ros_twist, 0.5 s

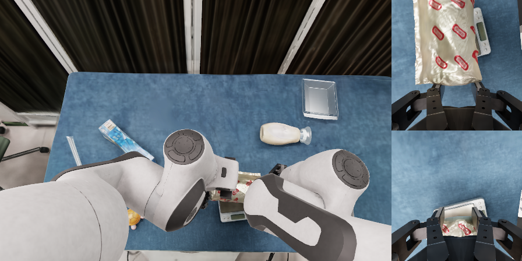R 317 -222 91, 4 18 -98, -98 18 0, 42. L 337 -59 92, -3 -16 -99, -99 17 1, 42. Camera 193 -24 856, 38 -1 -92, -2 -100 0

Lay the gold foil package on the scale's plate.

right_twist: {linear: {x: 0.002, y: 0.001, z: -0.008}, angular: {x: 0.00, y: 0.00, z: 0.00}}
right_gripper: {position: 0.042}
left_twist: {linear: {x: 0.001, y: 0.001, z: -0.008}, angular: {x: 0.00, y: 0.00, z: 0.00}}
left_gripper: {position: 0.042}
